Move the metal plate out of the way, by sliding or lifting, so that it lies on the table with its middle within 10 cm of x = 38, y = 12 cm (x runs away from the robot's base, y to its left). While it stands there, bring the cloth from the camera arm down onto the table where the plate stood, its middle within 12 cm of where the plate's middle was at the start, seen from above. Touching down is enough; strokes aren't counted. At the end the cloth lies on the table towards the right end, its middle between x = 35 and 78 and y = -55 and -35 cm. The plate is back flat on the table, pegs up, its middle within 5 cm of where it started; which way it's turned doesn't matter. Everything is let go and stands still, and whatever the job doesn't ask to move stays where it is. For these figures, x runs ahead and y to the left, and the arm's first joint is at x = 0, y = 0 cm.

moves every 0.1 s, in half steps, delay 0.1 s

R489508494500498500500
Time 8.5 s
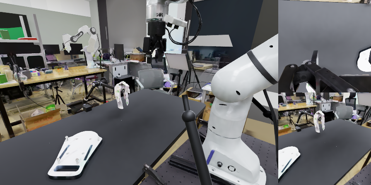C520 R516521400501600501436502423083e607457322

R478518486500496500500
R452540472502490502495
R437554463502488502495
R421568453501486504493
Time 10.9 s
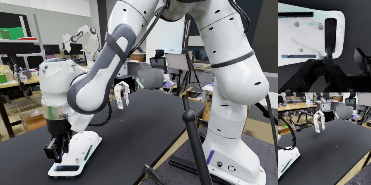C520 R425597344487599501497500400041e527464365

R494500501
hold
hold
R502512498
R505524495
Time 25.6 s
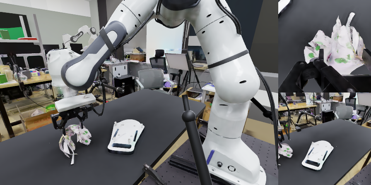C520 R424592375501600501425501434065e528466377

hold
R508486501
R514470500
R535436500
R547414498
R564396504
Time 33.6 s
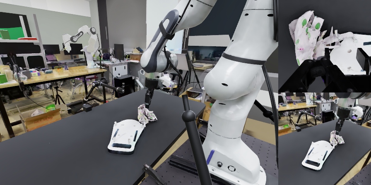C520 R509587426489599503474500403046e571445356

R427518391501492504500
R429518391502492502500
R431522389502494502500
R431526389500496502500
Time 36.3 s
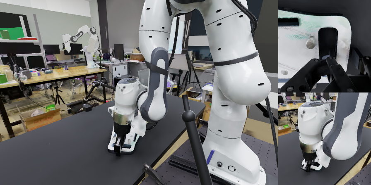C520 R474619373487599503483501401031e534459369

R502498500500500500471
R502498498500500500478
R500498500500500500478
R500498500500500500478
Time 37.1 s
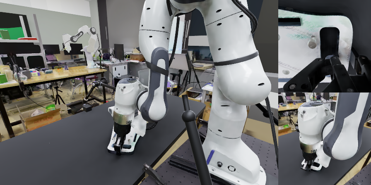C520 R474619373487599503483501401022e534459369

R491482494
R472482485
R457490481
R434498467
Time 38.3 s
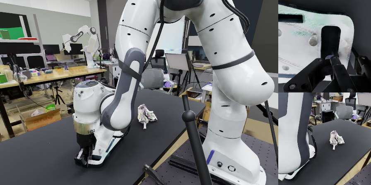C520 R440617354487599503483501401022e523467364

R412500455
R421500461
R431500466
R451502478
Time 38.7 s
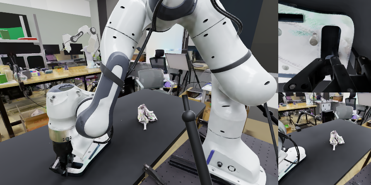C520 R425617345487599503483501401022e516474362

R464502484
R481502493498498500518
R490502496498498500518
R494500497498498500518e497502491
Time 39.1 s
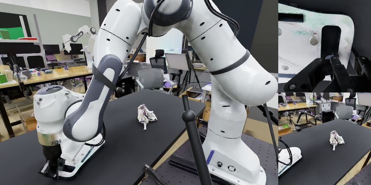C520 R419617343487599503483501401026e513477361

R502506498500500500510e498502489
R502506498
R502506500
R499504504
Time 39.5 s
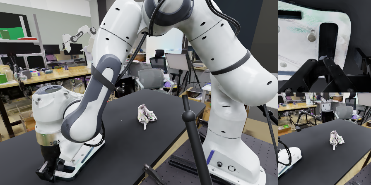C520 R418617342487599504484501401040e513477359

hold
R499504496
R500502500
hold
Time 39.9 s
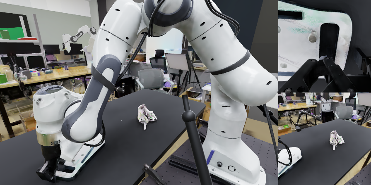C520 R418617342487599503484501401040e513477360

hold
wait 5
R502484500
R504468499
R512432498500500500508
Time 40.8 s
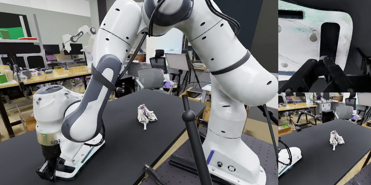C520 R418616342486599503484501401040e514476360

R521410497498500498508
R530398501498500498531
R535404500500500498525
R529434499500498498532
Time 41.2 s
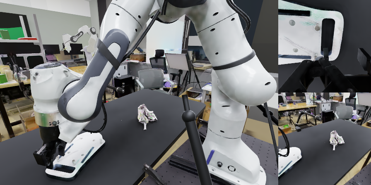C520 R422598342486599503483501401056e523466360

R521458497500498498523
R508486501498500500514
R502498502498500500505
hold
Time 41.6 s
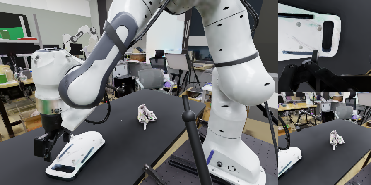C520 R425590342487599503483501401083e530460359

hold
hold
hold
hold
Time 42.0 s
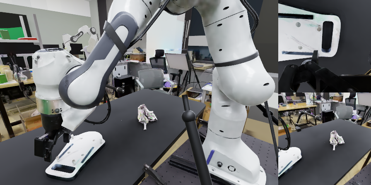C520 R425590342487599503483500401083e530460359

hold
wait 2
R510496512500502500500
R519492521500506500500
R541480545500512498500
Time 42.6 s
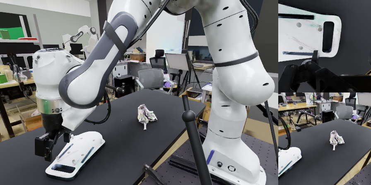C520 R426590343487599503482500402083e531460359

R557470560500516498500
R573462577499520496500
R577460584499522496500
R579462586499522496500
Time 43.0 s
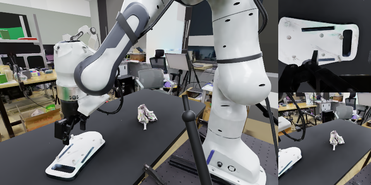C520 R437584357490599504470501405083e542454359

R577464586499522496500
R579470586497522495500
R577470588497520495500
R578474590498518498500
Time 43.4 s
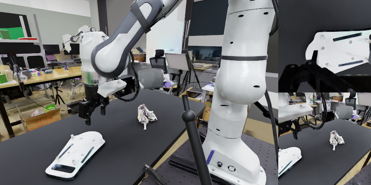C520 R453577376494600504454501411083e556448357

R578476592498518498500
R578480594498518498500
R576482595498516498500
R576486595498514498500
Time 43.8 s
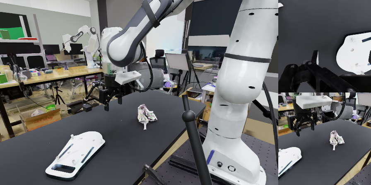C520 R469572396497600503443501418083e566446356

R578490596498514498500
R575494599498514498500
R575494599498512498500
R575494599498512498500
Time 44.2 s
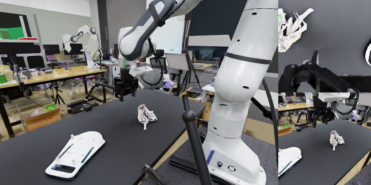C520 R485570417499600502434501425083e570445357

R573494601498512498500
R566496592498510498500
R559498583498510498500
R539498557500508500500
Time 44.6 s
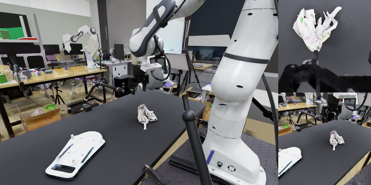C520 R500569437500600501428501431083e571446361

R526498539
R508500513
R501500504
hold
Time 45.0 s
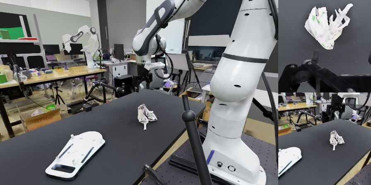C520 R504569444500600500426501433083e571446363

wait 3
R504510503500508500500
R503520507500514500500
R504544515500524500500
R505560521500534500500
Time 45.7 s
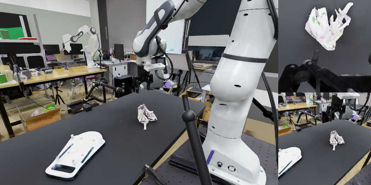C520 R505572445501600501421501439083e569446365

R506576525500542500500
R506580527500546500500
R503582521500532500500
R500580514500520500500
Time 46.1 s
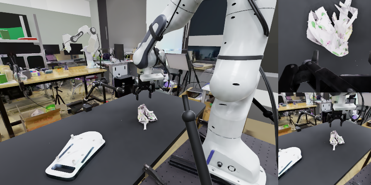C520 R507587449501600500407501464083e561449374

R497570506500510502500
R497562504
R498558502
R498560502
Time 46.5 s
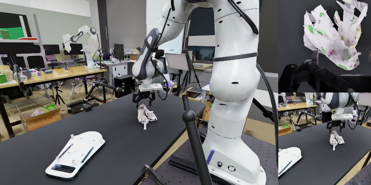C520 R507602450501600500404501470083e553454382

R498552502
R496542501
R498518502500500502460
R498502502500500500460
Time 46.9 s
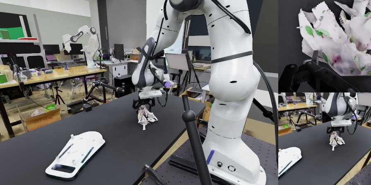C520 R507612450501600500404501470081e548459388

R498492502498500500460
R500494500498500500460
R500496500500500500460
R502498500500500500460
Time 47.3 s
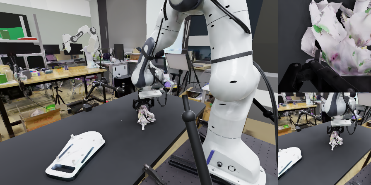C520 R506611451501600500405501470076e548459388

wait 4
R502488500
R505476505
R511450510
R514434512
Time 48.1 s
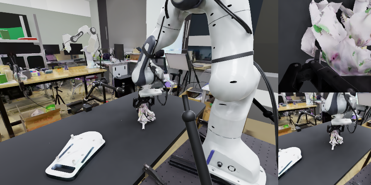C520 R507608451501600500404501470076e550457386

R516426513
R516430511
R511452508
R507468505
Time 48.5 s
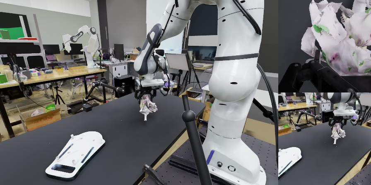C520 R510593454501600500404501470076e557452379

R501488504
hold
hold
hold
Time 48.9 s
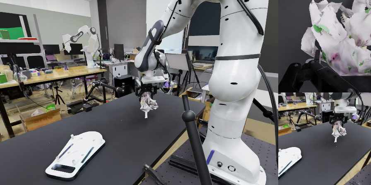C520 R511590455501600500405501470076e559451377

hold
hold
hold
hold
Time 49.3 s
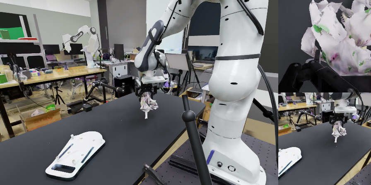C520 R511590455501600500405501470076e559451377

hold
hold
hold
hold
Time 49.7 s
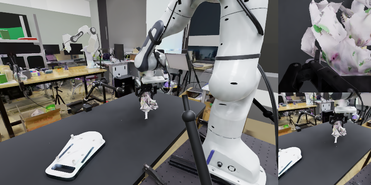C520 R510590455501600500405501470076e559451378

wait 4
R510502512
R522502526
R548506556
R561506575
R573508589
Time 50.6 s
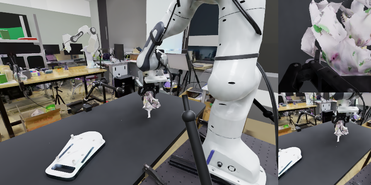C520 R515591460502600500404502470076e559451380

R572508593
R574508595
R576510595
R574508593
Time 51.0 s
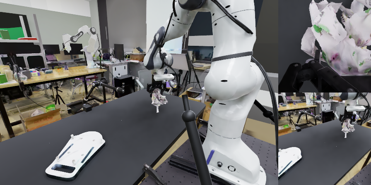C520 R534593482502600500404502471076e559457391

R572508595
R572506595
R573508597
R576510595
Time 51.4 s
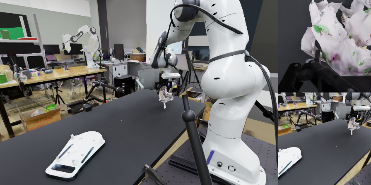C520 R550595502502600500404502471076e561464403

R573510597
R564520590
R557530582
R542550564
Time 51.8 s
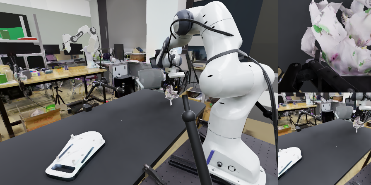C520 R566598521502600500404502471076e564475415

R532562552
R513554531
R505540521
R499514508502500502514
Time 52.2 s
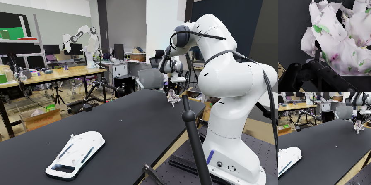C520 R572610529502600499404501471076e567488424

R497504506502500502508
R498498502502500502508
R496498501
hold
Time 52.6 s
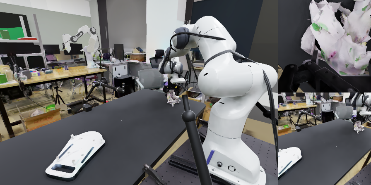C520 R572612530501600500404501471083e567489425

hold
hold
hold
hold
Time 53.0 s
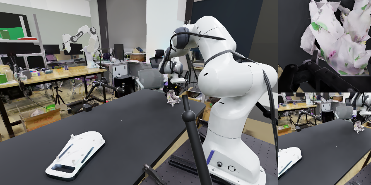C520 R572612530500600500404500471083e567489425

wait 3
R500482502
R499466504
R499436504
R499418504
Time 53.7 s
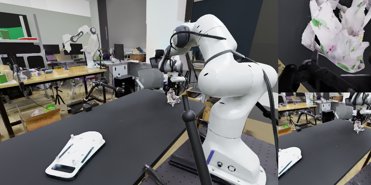C520 R572607531500600501404500471083e567486424

R499396508
R498384512
R498386512
R498394510
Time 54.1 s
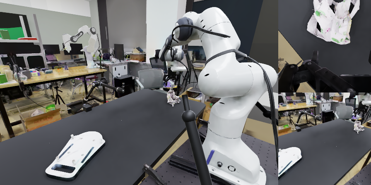C520 R571585533500600501404500471083e568479419

R499428506
R501452504
R504484503
R504496503
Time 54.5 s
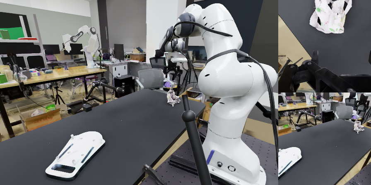C520 R570570534500600501404500471083e569476417

hold
hold
hold
hold
hold
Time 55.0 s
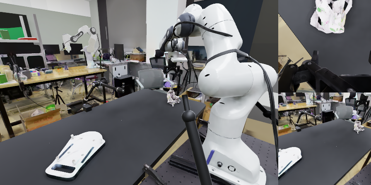C520 R570570534500600500404500471083e569476417

hold
hold
hold
hold
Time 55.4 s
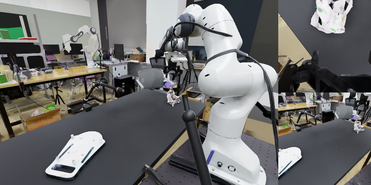C520 R571570534500600500404501471083e569476417

hold
hold
hold
hold
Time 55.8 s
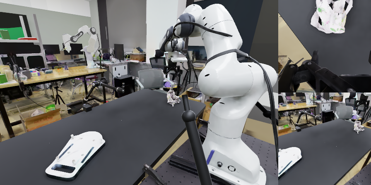C520 R571570534500600500404500471083e569476417

hold
hold
hold
hold
